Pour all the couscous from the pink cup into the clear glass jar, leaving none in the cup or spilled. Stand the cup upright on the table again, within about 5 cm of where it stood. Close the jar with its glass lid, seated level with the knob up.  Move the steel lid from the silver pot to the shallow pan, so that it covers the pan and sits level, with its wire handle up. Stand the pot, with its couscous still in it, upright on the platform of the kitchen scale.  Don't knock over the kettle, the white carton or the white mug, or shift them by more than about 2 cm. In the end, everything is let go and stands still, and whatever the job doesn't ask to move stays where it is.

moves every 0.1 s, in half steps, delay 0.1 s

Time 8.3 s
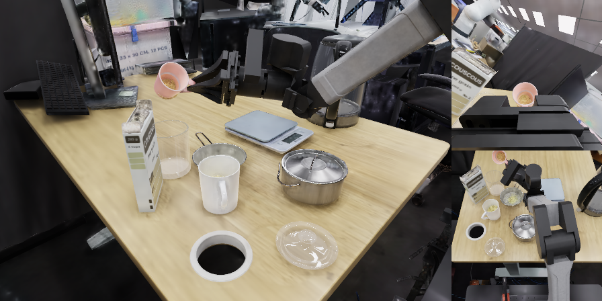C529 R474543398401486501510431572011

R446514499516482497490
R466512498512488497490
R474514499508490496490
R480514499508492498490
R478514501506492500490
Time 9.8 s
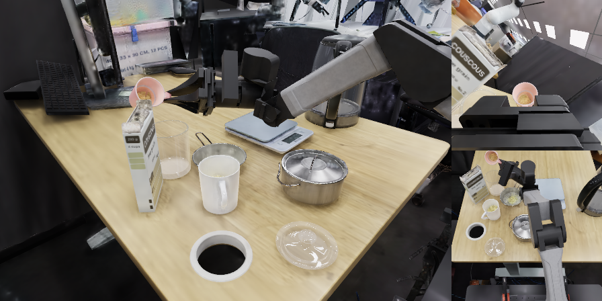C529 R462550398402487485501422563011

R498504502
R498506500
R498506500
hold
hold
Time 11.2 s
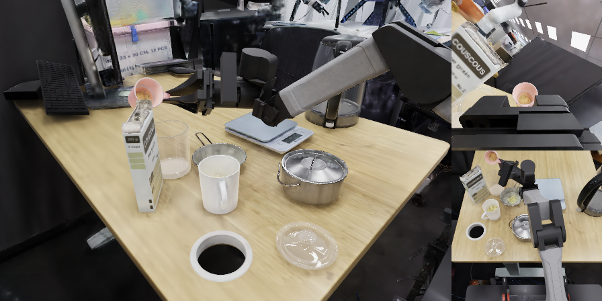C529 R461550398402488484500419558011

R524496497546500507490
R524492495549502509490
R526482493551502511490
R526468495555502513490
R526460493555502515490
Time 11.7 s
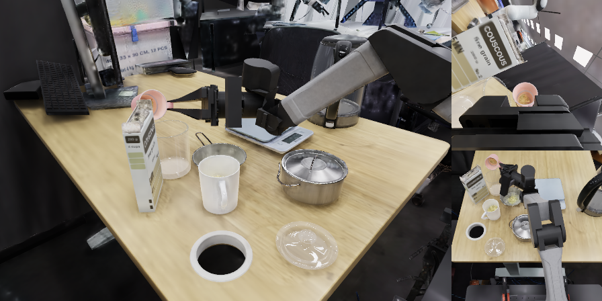C529 R463555397402491480501407537011

R526450495557502515490
R526446493557504517490
R526448493557504515490
R526452493555504515490
R526454491555504515490
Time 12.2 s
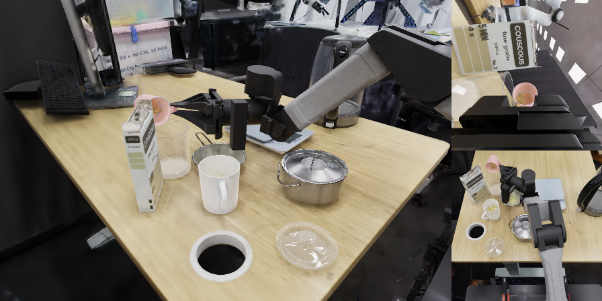C529 R465555395403493478506400508011

R525450489555504517490
R525446489553504517490
R525440487553504517490
R525434487553504519490
R525428487551504521490
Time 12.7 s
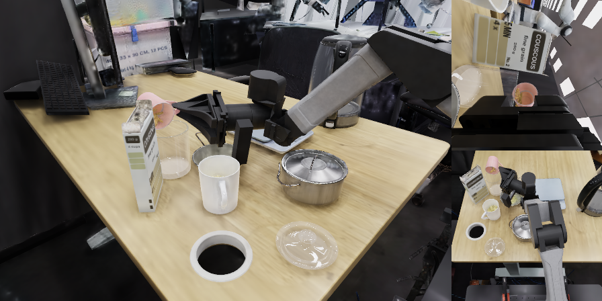C529 R467555393403494477511403477011

R525422487551502523490
R523426489539502520490
R520432493527502517490
R518440497517502511490
R518448497511502509490
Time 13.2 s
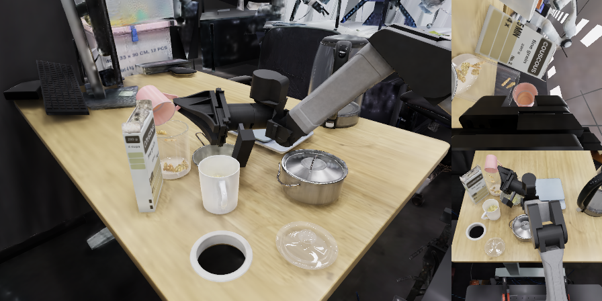C529 R468551391403492476517410459011

R518450499508500508490
R516452499506500508490
R514456501506500508490
R510468503504502506490
R506490504
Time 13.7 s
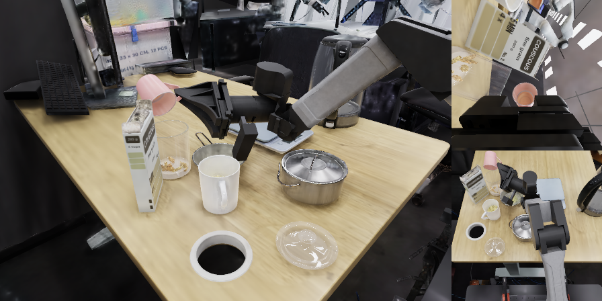C529 R470545391404490475520412456011

R502508502
R498518502
R498516502
R498512502
R498512502
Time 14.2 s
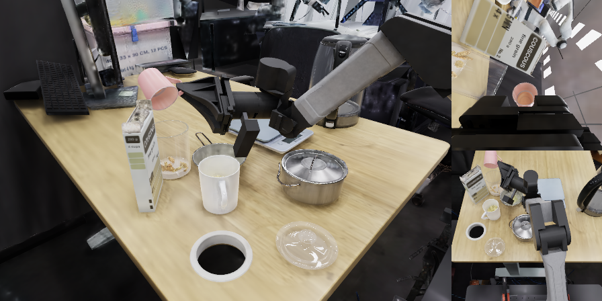C529 R471543391404489475521413455011

R498512502
R498510502
R498510502
R498510502
R498510502
R510490503492504498490
R522472505486506499490
R546462507472512500490
R567438510464516506490
R581426514459522512490
R585424517457524516490
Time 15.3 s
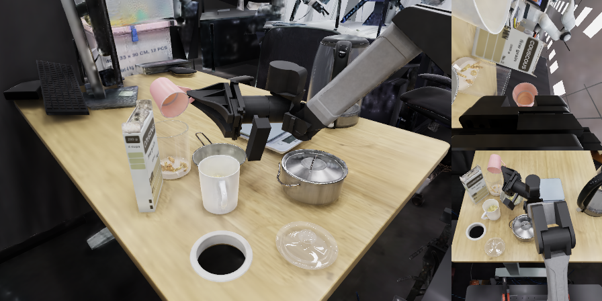C529 R477546391402492482513406469011

R585438515455526519490
R585450515453526517490
R585458513453526517490
R585460511453526519490
R585460511453526519490
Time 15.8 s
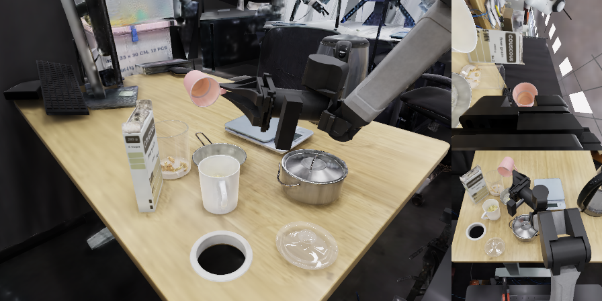C529 R495544393401488504512401500011

R585462509453528521490
R585466507453528521490
R583470507453528521490
R582474505453528521490
R582478505451528519490
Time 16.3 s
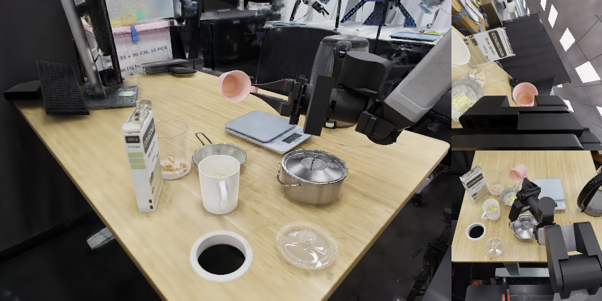C529 R510544392403488523518405525011

R580484504451528519490
R580494504449528517490
R578506502447528515490
R580516502445528513490
R578522500445528511490
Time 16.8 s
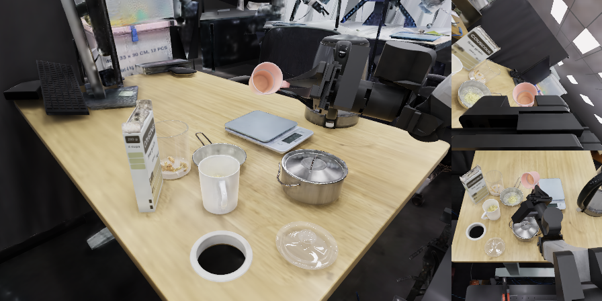C529 R525542392410489542532418547011

R580524498445528511490
R578528496443526511490
R580534496442526509490
R578540494440526509490
R578544490440526507490
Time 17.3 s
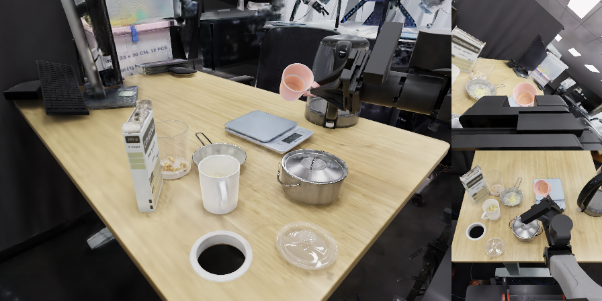C529 R541544391419498559546437563011

R577550486438526507490
R579552484438526507490
R579558484438526507490
R579562480436524508490
R577566478436524506490
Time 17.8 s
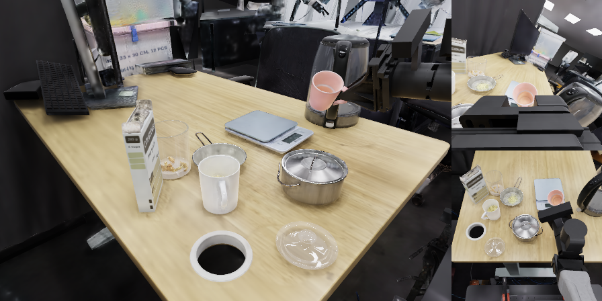C529 R558548391431515571563464569011

R575566474436522508490
R568572470438520507490
R560570471442516509490
R541554472454510509490
R521552475466504508490
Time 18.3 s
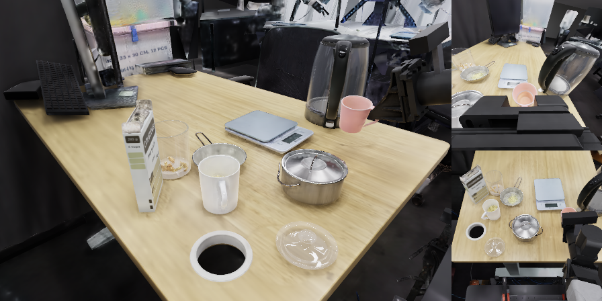C529 R574560389443538573576489564011

R507548478478500509490
R503546482484500507490
R501544488488500507490
R498528498494500506490
R494508502498500508490
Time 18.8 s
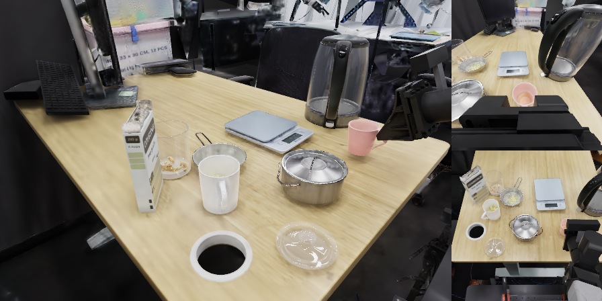C529 R577569386444546569577497564011

R492502504502498508490
R490502505504498508490
R492510504502498506490
R492514502502498506490
R492510504502498506490
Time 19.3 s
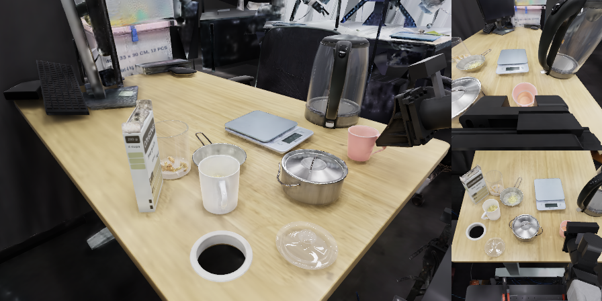C529 R577572386444546569577498564011

R492502504502498506490
R492502502
R494502500
R494500500
R494500498
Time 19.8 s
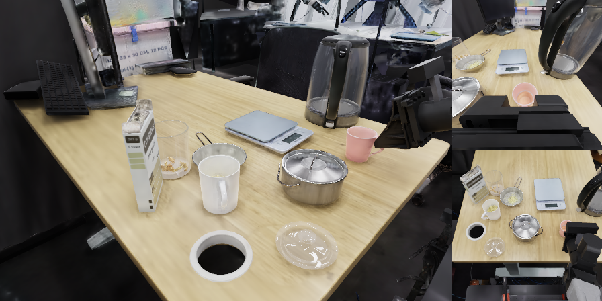C529 R577573386444545569577498564011

R494502498
R494500498
R496500498
hold
hold
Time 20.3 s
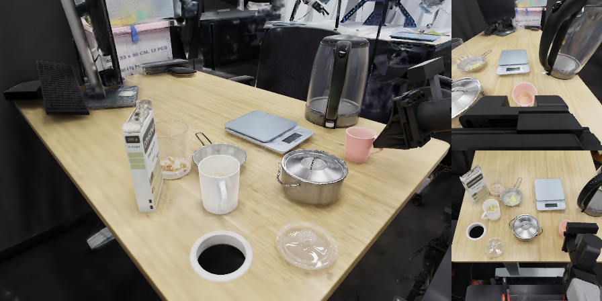C529 R576573386443544569577499564011

hold
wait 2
R500500502502500500528
R500500502502500500528
R500500502502500500526
R500500500500500500505
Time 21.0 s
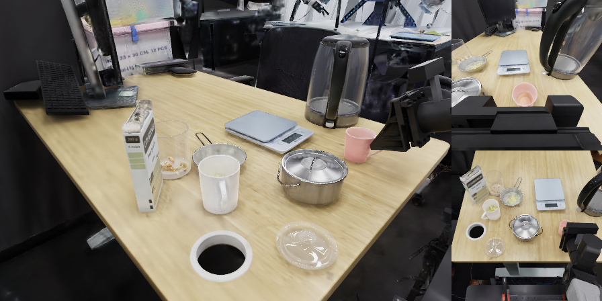C529 R576573386442544569576500564040

hold
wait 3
R509492489
R517480481
R526466463
R529458446
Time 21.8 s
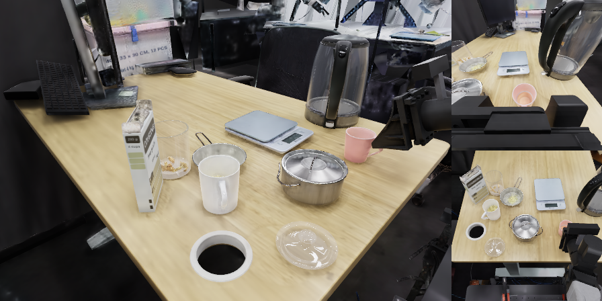C529 R577570385442542570577500564039

R512474425496492498500
R495492410494486498500
R483510403490484499500
R474524399488482497500
R473528405488486499500
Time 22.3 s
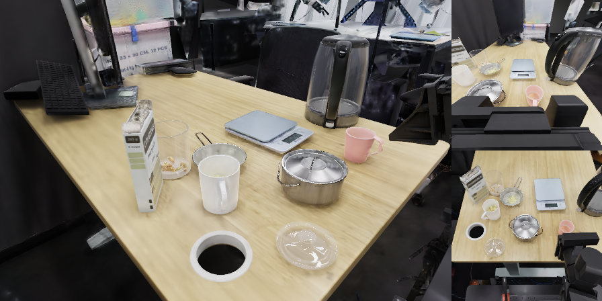C529 R576561372435535567571498570039

R473528411492490498500
R486526435492498496500
R489524443494500498500
R487518445496502498500
R478522433498498500500
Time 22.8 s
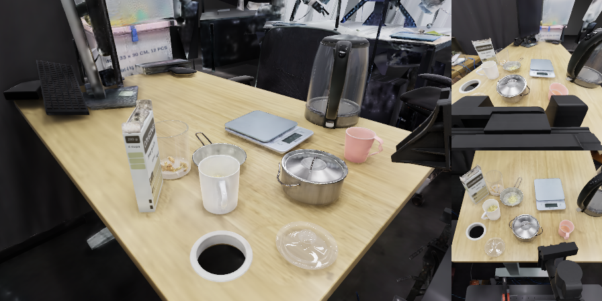C529 R567562354424533556560501580039

R487518451
R490516460500508500504
R488512463500508500500
R475510445502502504500
R482504463502506504500
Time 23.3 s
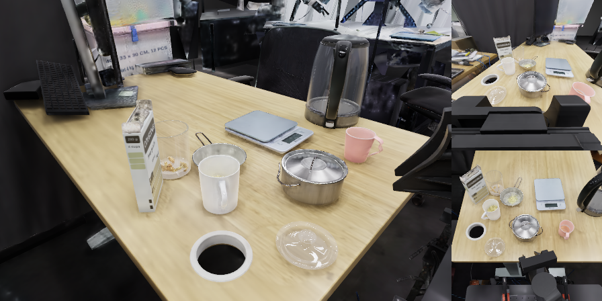C529 R560565338417533546549501587042

R476498469504508508500
R468492468505508512500
R457492450505500516500
R464488462505502516500
R456486472503504520500
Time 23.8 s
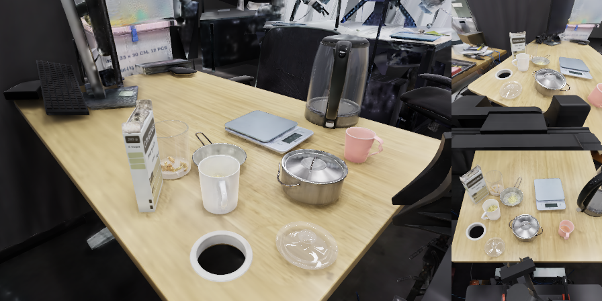C529 R554569327415533541543498590042

R447482477501504520500
R442484473501500520500
R446484471499498520500
R457472478497500522500
R459468490497502522500
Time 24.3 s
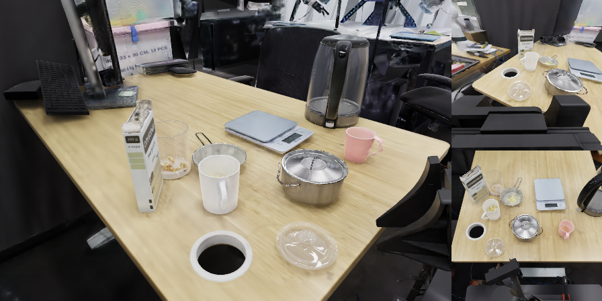C529 R546573321414531540541496591042

R464474500499502518500
R466482504499502512500
R470484506501500510500
R470482504501500510500
R470482500501498510500
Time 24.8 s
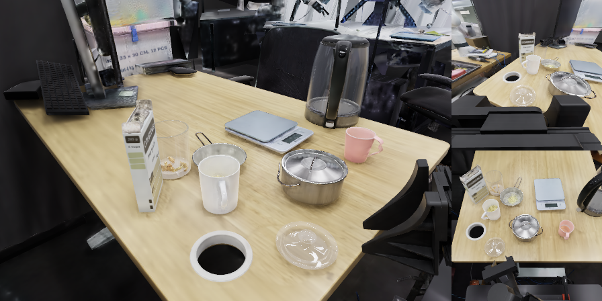C529 R542573321413528540541498591042

R470482500501498510500
R470480500501498510500
R476476499501498510500
R480474497499498510500
R482474497498498508500
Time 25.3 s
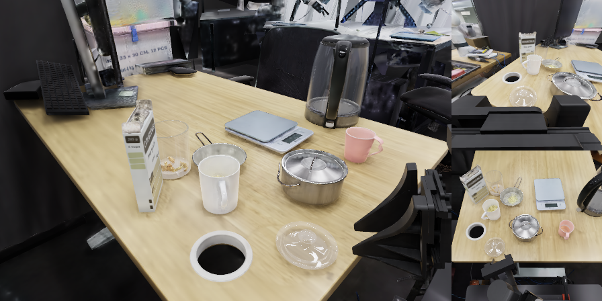C529 R539575321412527540541499591042

R484476499500500508500
R486478499500500506500
R486476499500500506500
R488480499
R492486498
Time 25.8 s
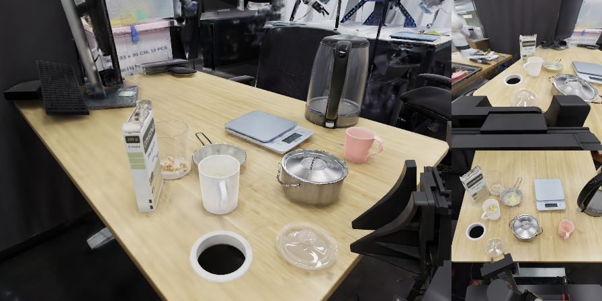C529 R538573321412525539541500591042

R498494500
hold
hold
hold
hold
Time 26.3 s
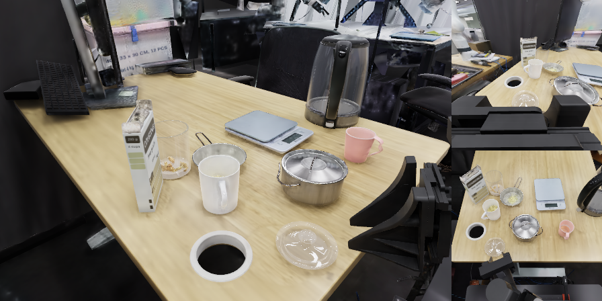C529 R537571321411524539540500591042

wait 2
R484508509
R469514516
R453520521
R447518515
R448508509498494508500
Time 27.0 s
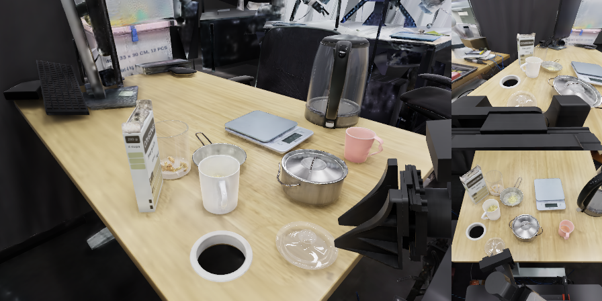C529 R534575325413527542543498590042

R454500505499494510500
R460498502499494510500
R466498500498494508500
R472502502498496506500
R480502501
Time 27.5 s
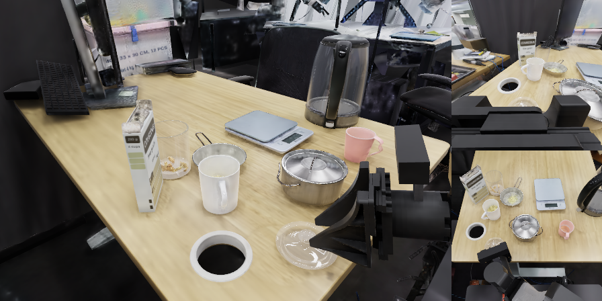C529 R527577327412525541542499591042

R482506501
R482508501
R480510503
R486510503
R490506501
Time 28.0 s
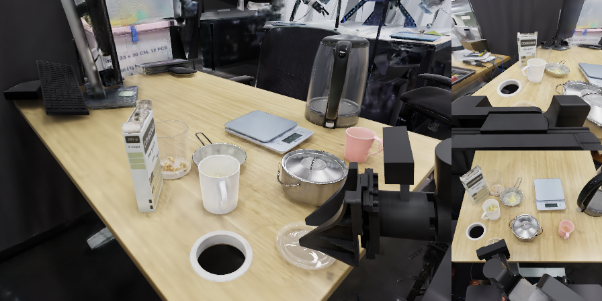C529 R523578328412524541542500591042

R496504498
R496504496
R498506496
R498506498
R498506498
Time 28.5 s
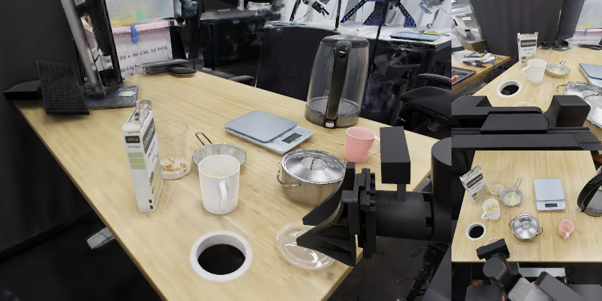C529 R523578328412524540542500591042

hold
hold
hold
hold
R502502500500500500460
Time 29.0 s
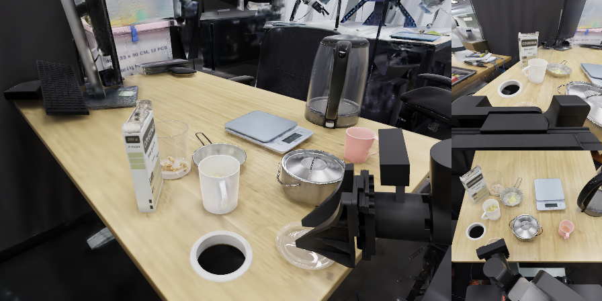C529 R522578328411524540541501591042

R502502500500500500460
R502502500500500500471
R502502500500500498478
R502502500500500498478
R502502500500500498478
R502472502
R500442502
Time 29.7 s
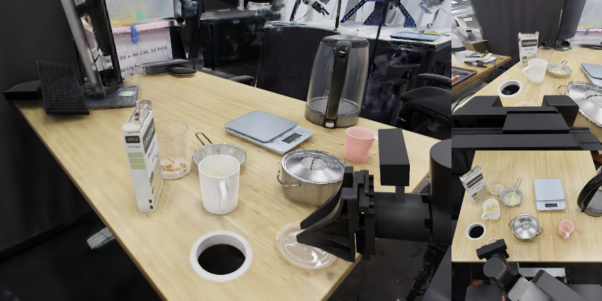C529 R522578328411524539541501591023

R485404519502498500490
R466374534502496502490
R447382557502492500490
R443404565502488494490
R447444559501484488490
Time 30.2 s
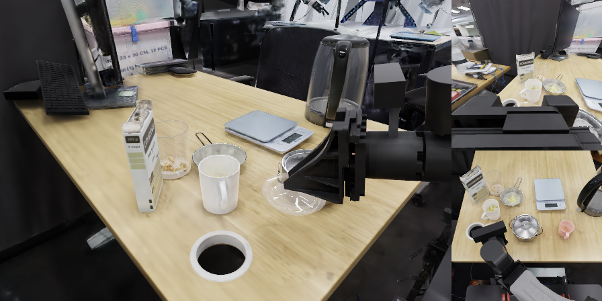C529 R514554338410518541542502591023

R450470545501482486490
R448484535499480488490
R463496518499484490490
R457490524500486494490
R450482533500486498490
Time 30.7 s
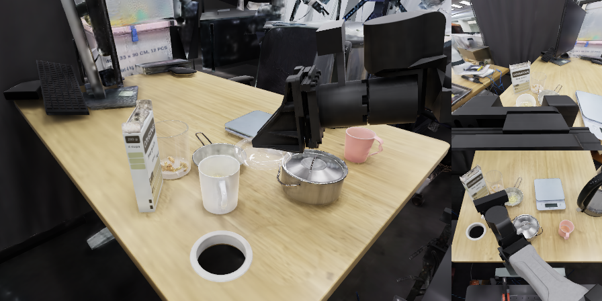C529 R506549348410523536537500593023

R438476543500486500490
R435474554500488502490
R435478552502488502490
R431484550502486500490
R452488531500488500490
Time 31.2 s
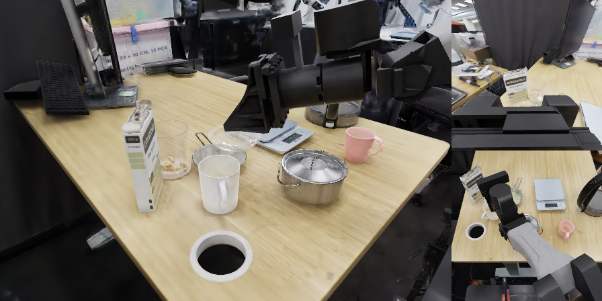C529 R493547361408524531532500595023

R455492528500488500490
R459492526500490500490
R454492531500490502490
R460492530500492502490
R471490522500494502490
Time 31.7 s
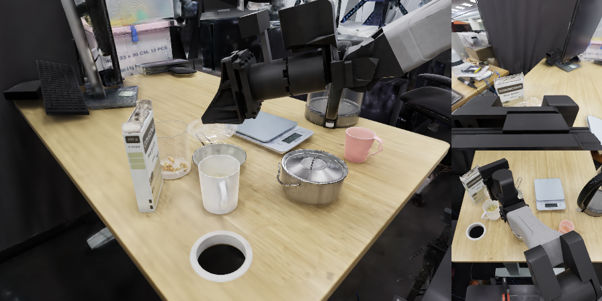C529 R485548368407524527528501596023

R475490515500494500490
R477488511502494502490
R477488511
R481490511
R481492513
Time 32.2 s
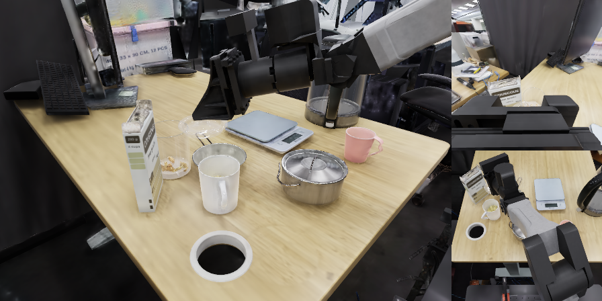C529 R481548371406524525526501597023

R481492513500496500490
R481490513
R486488509
R492490504
R494490500
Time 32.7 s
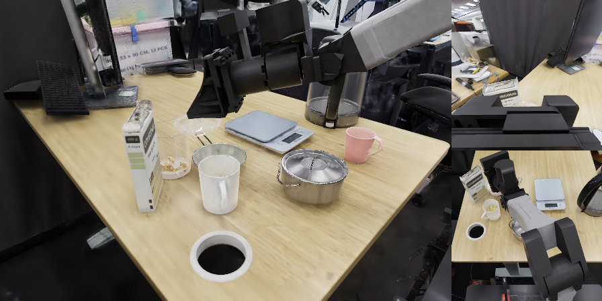C529 R479548373406525524525501597023

R494490498
R494490500
R494488500
R494490500
R496492500
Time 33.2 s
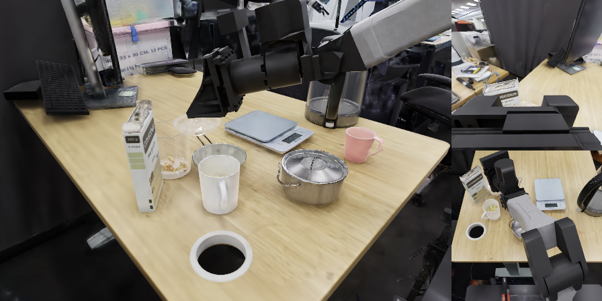C529 R479547373406525524525501597023

hold
hold
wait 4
R489502519
R478502537
R461502554
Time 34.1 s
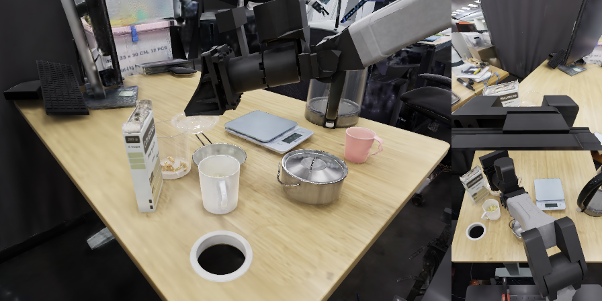C529 R476547375406524523524501597023

R455504563
R450506545
R451508523500498500490
R468510504
R476514495
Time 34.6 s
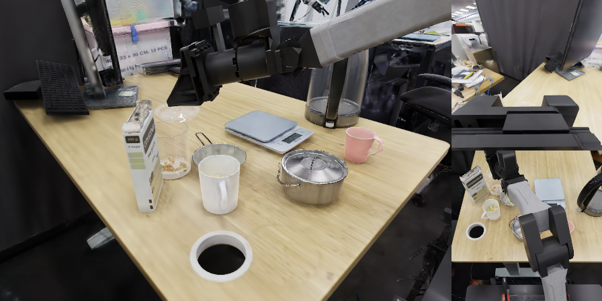C529 R467547386406522525525500597023

R475514491
R475516489
R481520485
R489524485
R491522488
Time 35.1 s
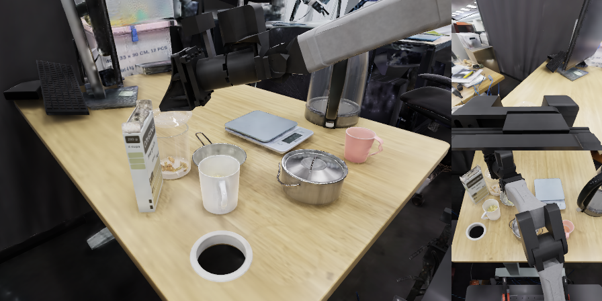C529 R464550385406523524524500597023

R496518492
R496518494
R496520494
R496524492
R498530492
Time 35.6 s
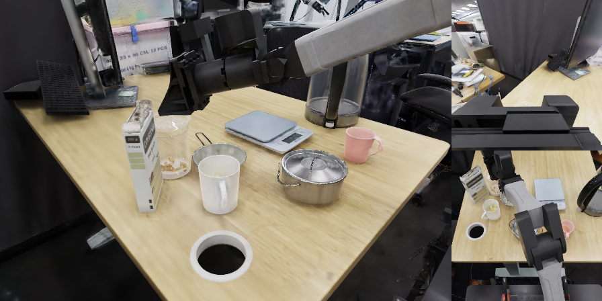C529 R463552385406524523524500597023

R498528492
R498524492
R498518492
R500516492
R500516492
